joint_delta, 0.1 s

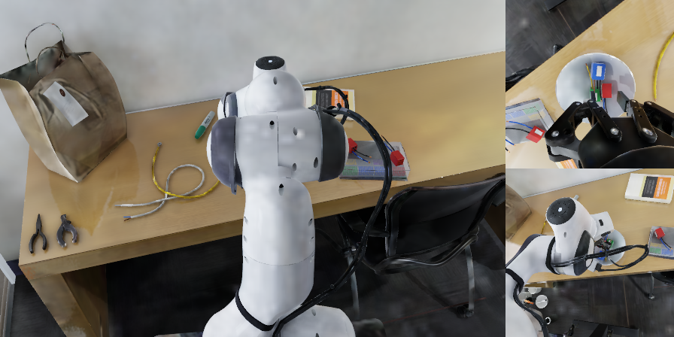R joints -3 22 -3 -112 -3 139 19, 635 -78 104, 8 -6 -99, 44 90 -2, 48. Camera -342 69 1101, 68 -6 -73, -10 -100 -1

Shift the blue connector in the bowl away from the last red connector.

R484503507477540472497499
